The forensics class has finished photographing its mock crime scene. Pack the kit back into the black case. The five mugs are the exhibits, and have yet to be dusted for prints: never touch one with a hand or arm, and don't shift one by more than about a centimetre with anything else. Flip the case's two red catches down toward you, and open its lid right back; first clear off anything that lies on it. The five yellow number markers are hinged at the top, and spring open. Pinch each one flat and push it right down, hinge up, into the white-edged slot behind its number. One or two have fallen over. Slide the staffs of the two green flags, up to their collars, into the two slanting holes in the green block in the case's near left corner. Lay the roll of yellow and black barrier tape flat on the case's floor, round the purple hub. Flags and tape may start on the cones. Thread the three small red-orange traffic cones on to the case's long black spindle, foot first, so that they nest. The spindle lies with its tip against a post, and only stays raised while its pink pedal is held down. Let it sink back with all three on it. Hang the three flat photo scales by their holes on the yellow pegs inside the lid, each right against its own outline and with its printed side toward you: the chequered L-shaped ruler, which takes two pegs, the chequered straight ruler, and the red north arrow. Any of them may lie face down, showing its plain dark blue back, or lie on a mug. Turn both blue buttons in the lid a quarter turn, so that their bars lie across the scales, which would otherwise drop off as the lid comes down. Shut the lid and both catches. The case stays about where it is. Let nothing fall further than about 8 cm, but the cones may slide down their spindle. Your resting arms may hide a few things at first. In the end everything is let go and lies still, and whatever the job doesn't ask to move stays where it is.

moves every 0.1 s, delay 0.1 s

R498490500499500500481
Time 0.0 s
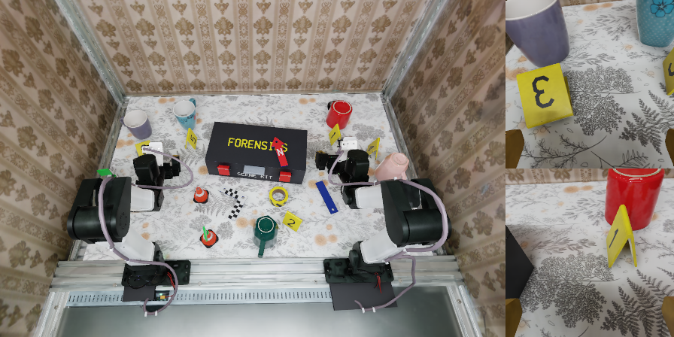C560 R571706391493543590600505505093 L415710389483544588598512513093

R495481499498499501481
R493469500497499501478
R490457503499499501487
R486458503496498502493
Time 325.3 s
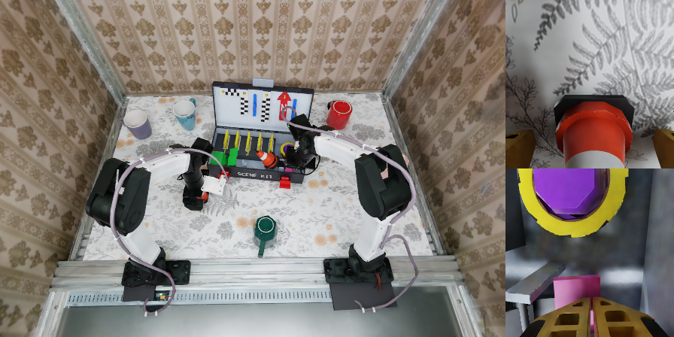C560 R534716381484596521597519488000 L452723356500600500491500400077

R498504502
R498504502
R498504502
R498504502
R498504502 L500500500500500500460
R498504502 L500500500500500500460
R498504502 L500500500500500500478
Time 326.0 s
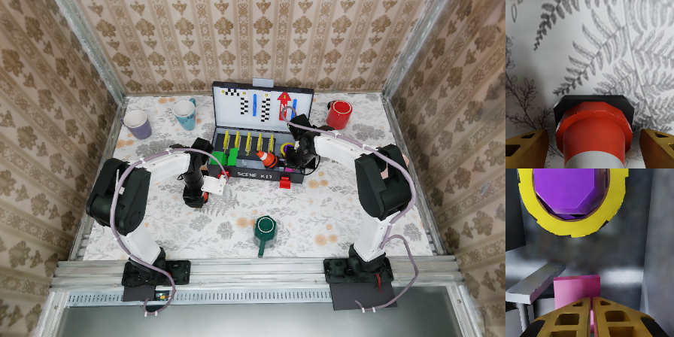C560 R534716381484596521597519488000 L452723356500600500491500400045

R498504502 L500500500500500500492
R498504502 L500500500500500500492
R498504502 L500500500500500500492
R498504502
R498504502
R497504502
R498504502
R498504502
R498504502
R498504502
R498504502
R498504502
R497504502
R498504502
R498504502
R498504502
R498504502 L500488500
R498504502 L500477500
R498504502 L501460498500500498490
R498504502 L502445497500501497490
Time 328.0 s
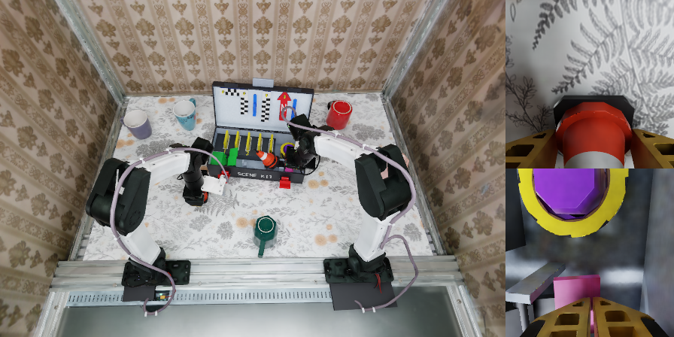C560 R534716381484596521597519488000 L452721356499600498491498400045

R498504502 L503439491500502492490
R498504502 L504441484499503488490
R497504502 L508450483497504485490
R497504502 L513456486496505483490
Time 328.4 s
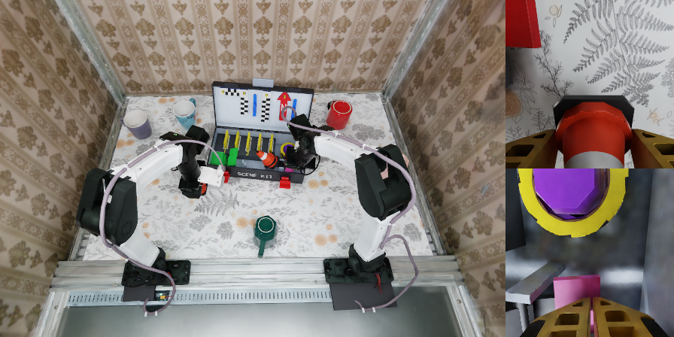C560 R534716381484596521597519488000 L453706356506600500490501401045

R498504502 L525458500497507479490
R498504502 L535456511499508475490
R498504502 L540460518500508475490
R498504502 L541469520498508476490
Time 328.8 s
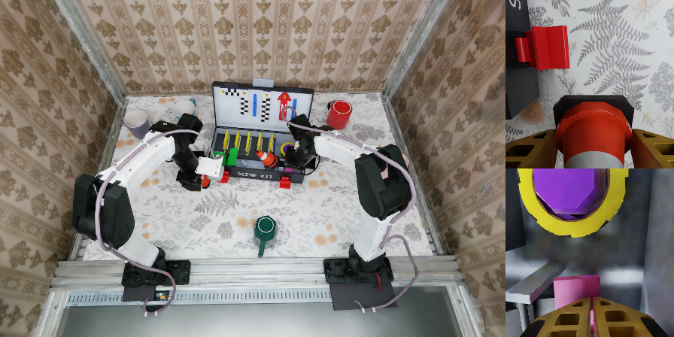C560 R534716381484596521597519488000 L461695361525597501484505401045

R498504502 L538477518496508478490
R498504502 L537478519497508479490
R498504502 L538475522499507479490
R498504502 L539473523499507478490
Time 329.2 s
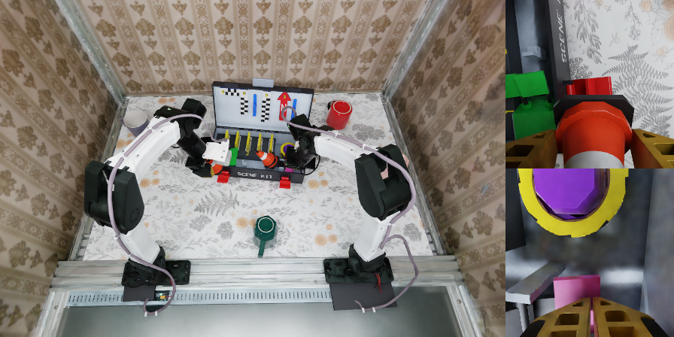C560 R534716381484596521597519488000 L471691369541591498479507403045

R498504502 L530478515499506483490
R498504502 L530479515499506483490
R498504502 L531478516499506482490
R498504502 L534476520500507481490
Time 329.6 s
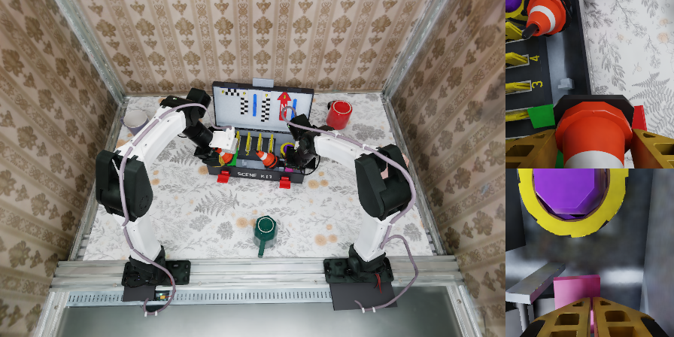C560 R534716381484596521597519488000 L479687377553585496475511404045

R498504502 L526481512499505485490
R498504502 L523483508499505486490
R498504502 L522483507499505487490
R498504502 L523482509500505487490
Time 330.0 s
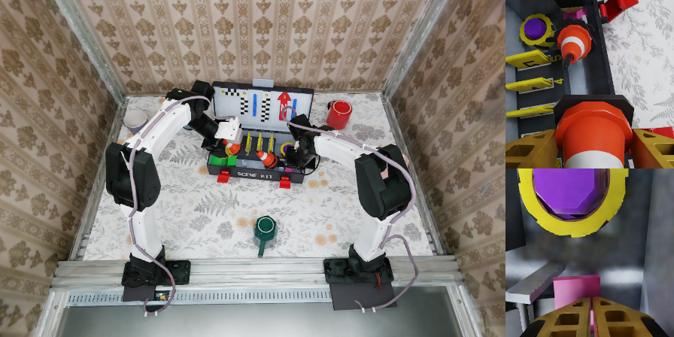C560 R534716381484596521597519488000 L485685382561579495473514405045

R498504502 L520484507500505488490
R498504502 L518489502499504490490
R497504502 L516492501499503491490
R497504502 L516494501500503492490
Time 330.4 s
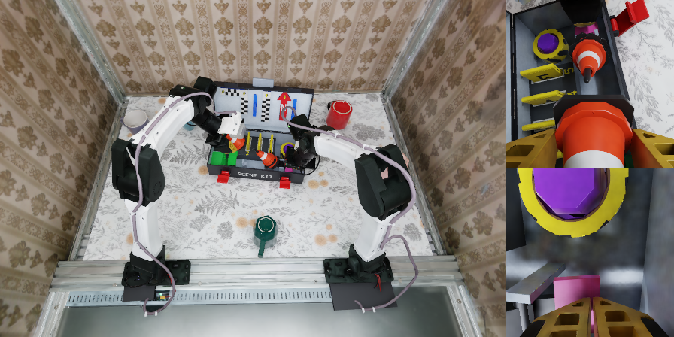C560 R534716381484596521597519488000 L487685384565576493472515405045

R498504502 L515493503500503492490
R498504502 L515495502501502493490
R498504502 L515496502501502493490
R498504502 L515496501502502493490
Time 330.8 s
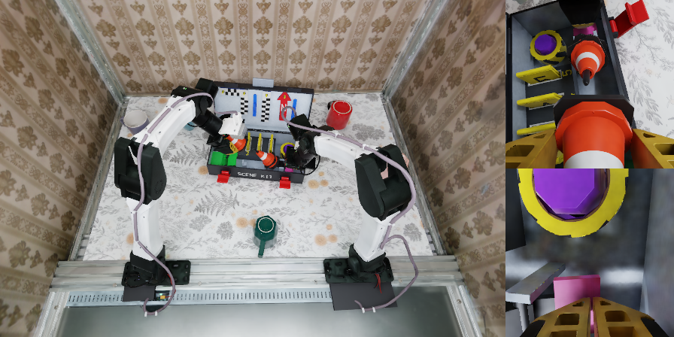C560 R534716381484596521597519488000 L488686385566575492472515405045

R498504502 L514496499501502494490
R498504502 L512496498500502494490
R498504502 L511496497499502494490
R498504502 L510496497499502495490
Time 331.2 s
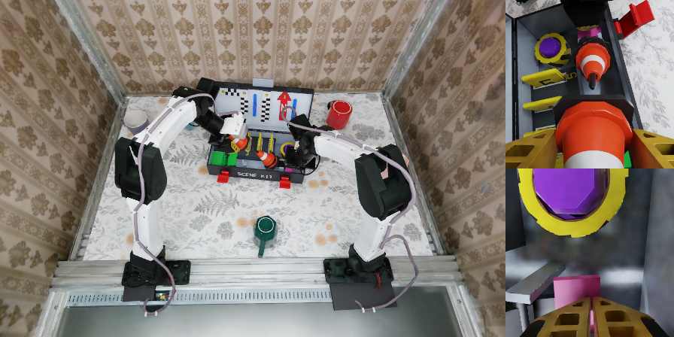C560 R534716381484596521597519488000 L489686386566575493471517406045

R498504502 L510496497499502495490
R498504502 L510496497499502495490
R498504502 L509497497499501495490
R498504502 L506498498499501497490
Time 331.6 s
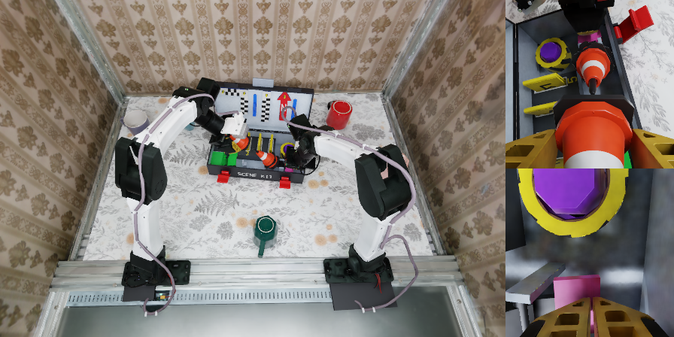C560 R534716381484596521597519488000 L491685385568573492471518406045

R498504502 L503500499
R498504502
R498504502
R498504502
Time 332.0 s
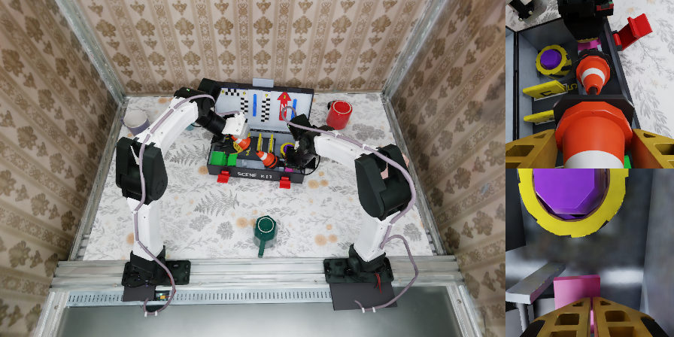C560 R534716381484596521597519488000 L492685385570571491470518406045

R498504502
R498504502
R497504502 L504503500
R498504502 L508507500
R498504502 L511510499
R498504502 L512514499
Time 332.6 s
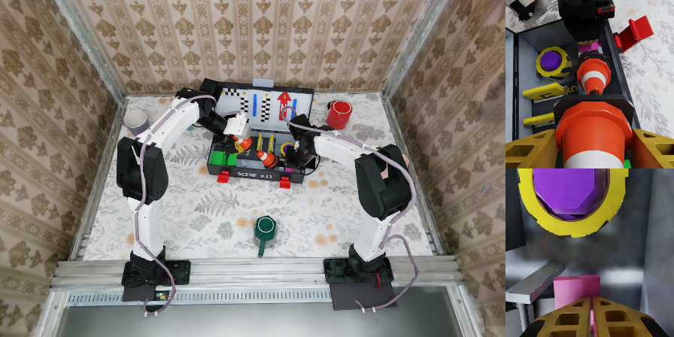C560 R534716381484596521597519488000 L494686384570571491470518406046

R498504502 L512517500
R498504502 L512519501
R498504502 L510518502
R498504502 L508516503
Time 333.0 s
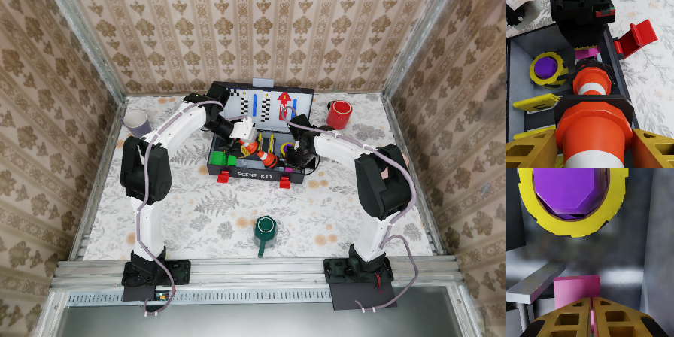C560 R534716381484596521597519488000 L499690383570571490470516406046

R498504502 L503510504501498502490
R498504502 L500507504502498502490
R498504502 L498505503501498502490
R498504502 L497505503501499502490
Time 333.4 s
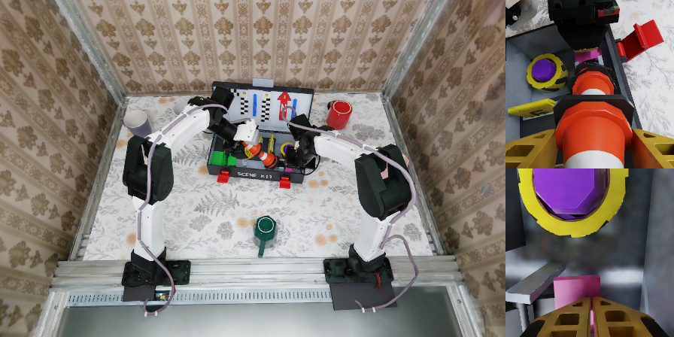C560 R534716381484596521597519488000 L500692384571570490470516406046

R498504502 L497504502502499502490
R497504502 L497504502502499502490
R497504502 L497504502501499503490
R498504502 L497501502
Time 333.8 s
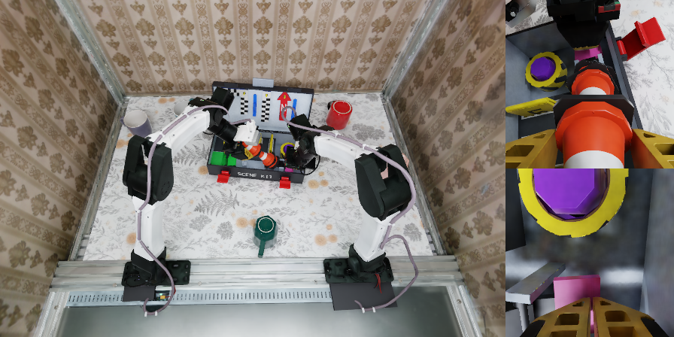C560 R534716381484596521597519488000 L500693384570571490471516406046

R498504502 L501503502
R498504502 L505505500
R498504502 L509508500
R498504502 L512511499
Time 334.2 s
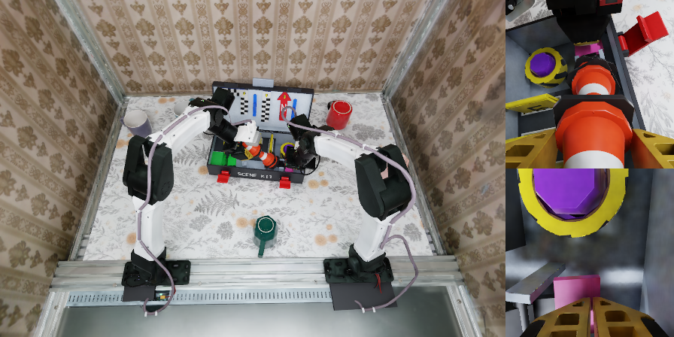C560 R534716381484596521597519488000 L501694384569572492471517406046

R498504502 L514516499
R498504502 L515519499
R498504502 L512516500
R498504502 L511514500
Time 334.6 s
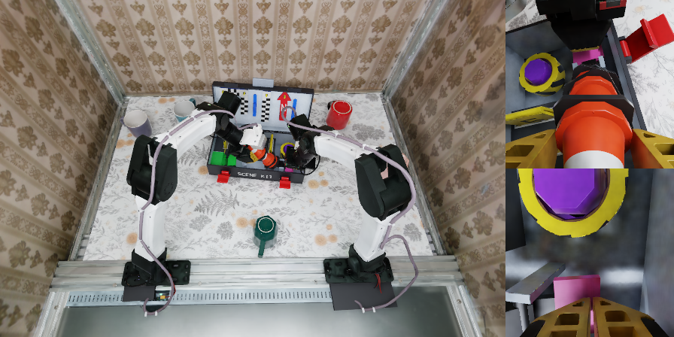C560 R534716381484596521597519488000 L505698383569572491470516406046

R498504502 L509511501
R498504502 L509510501
R498504502 L508511501
R498504502 L507510501
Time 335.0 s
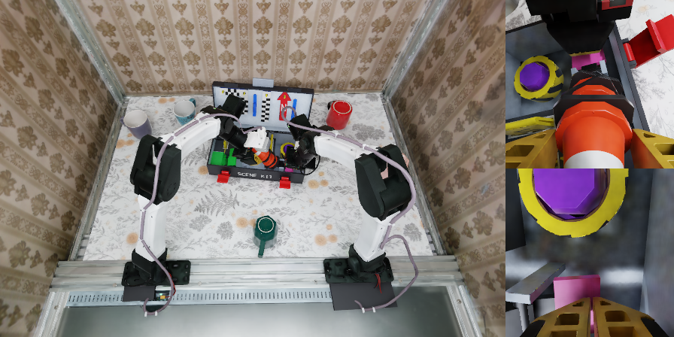C560 R534716381484596521597519488000 L508700383569572491471517406046

R498504502 L507510500
R498504502 L508510500
R497504502 L507508500
R498504502 L506506500
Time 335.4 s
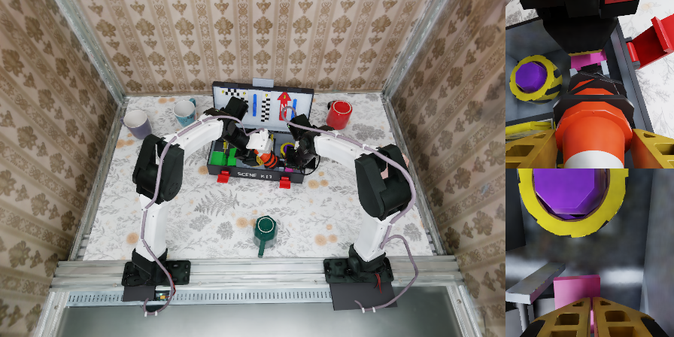C560 R534716381484596521597519488000 L509702383568573491471516406046

R498504502 L504504500
R498504502 L503502500
R498504502 L503502500
R498504502 L503502500
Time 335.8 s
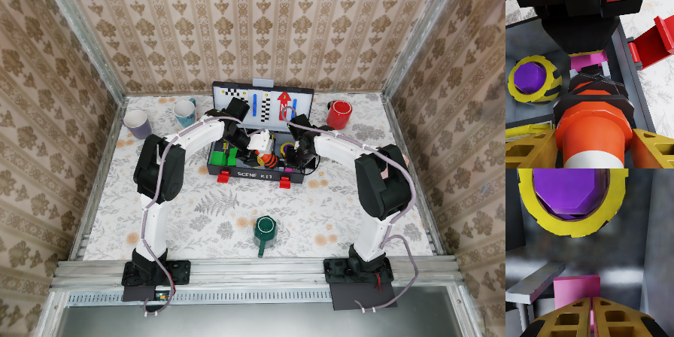C560 R534716381484596521597519488000 L510703383568573492471516406046

R498504502 L503502500
R498504502 L502502500
R498504502
R498504502
R498504502
R498504502
R498504502
R498504502
R498504502 L501500500501500499514
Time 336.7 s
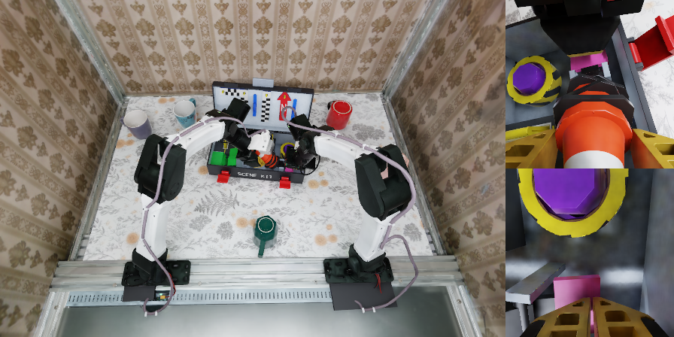C560 R534716381484596521597519488000 L510703383568573491471516406046

R498504502 L501500500501500499509
R498504502 L501499500500500499506
R498504502 L500499497
R498504502 L500499498
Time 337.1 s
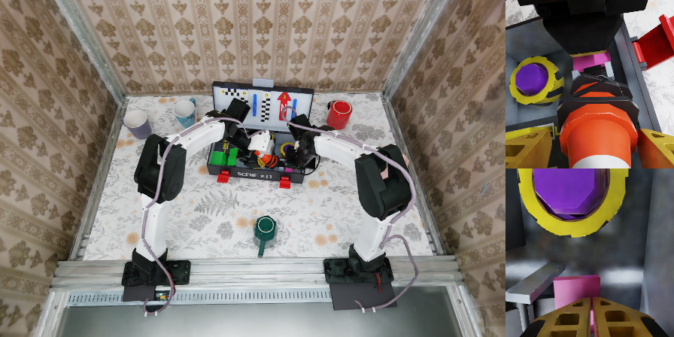C560 R534716381484596521597519488000 L510703383569572492471517406055

R497504502 L500499498
R497504502 L500499498
R498504502 L500499498
R498504502 L500499498
R498504502 L500499498
R498504502 L492492499
R498504502 L484484500
R498504502 L474474501499500501500
R498504502 L467464502499499502500
R498504502 L467459509501493505500
R498504502 L473454515503488507500
R498501502 L481457516505483509500
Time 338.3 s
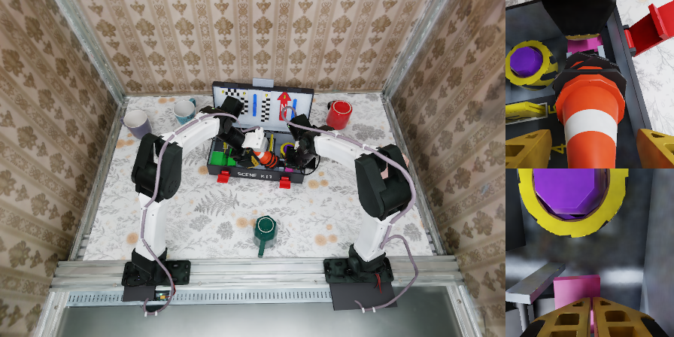C560 R534716381484596521597519488000 L504701384567574491475510404055

R499497502 L485462518506478511500
R499494502 L486467519506474512500
R499491502 L488470521507472511500
R499487501 L490470522508471509500
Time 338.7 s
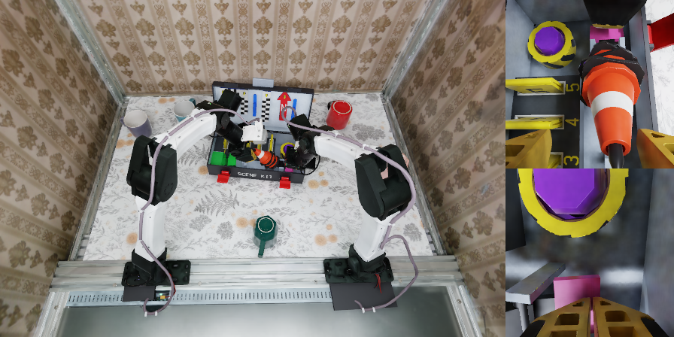C560 R534716381484596521597519488000 L501698387559581502493507400055

R499484501 L490469526510470507500
R498481501 L489468528511469505485
R498477501 L490468531513468504485
R497474502 L491466538517467502488
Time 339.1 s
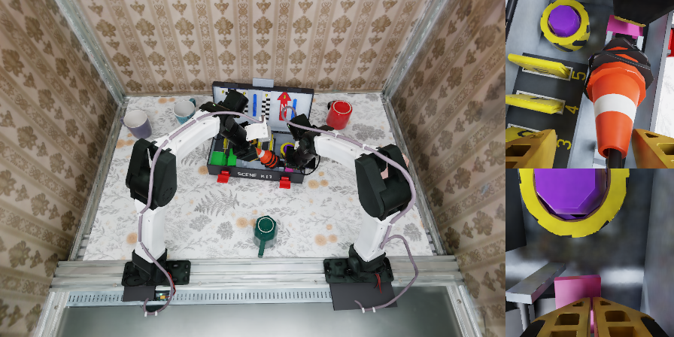C560 R534715381483596521597519488000 L501697386549586509515502401041

R497472501 L492463546521465499495
R498470500 L493461551524464497493
R500467498 L497457556527464494495
R501471498 L500453557528472492494
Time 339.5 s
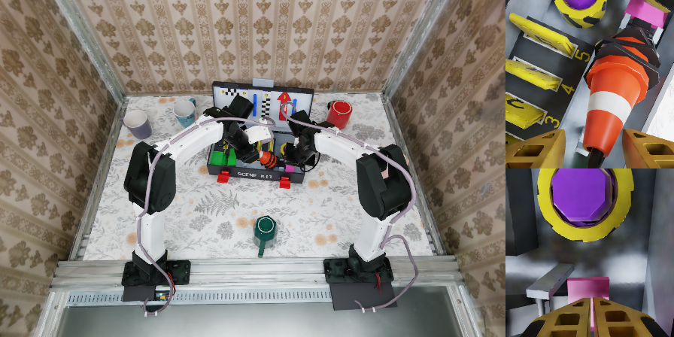C560 R533712383483596521597520488000 L499700384537591518538502408034

R501475497 L503449557529479491500
R501478497 L505446558530485489500
R501478498 L506444559531488489500
R500477499 L507444559531489489500
